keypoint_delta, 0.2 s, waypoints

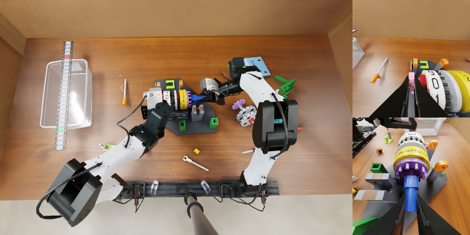R 103 793 341, -80 60 -7, -8 1 100, 20. L -87 743 323, -8 45 89, 100 0 9, 9. Camera 894, -1 95 30, 100 1 0

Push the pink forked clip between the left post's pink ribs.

R495498500504504504504503496 L498506500493503498511504500
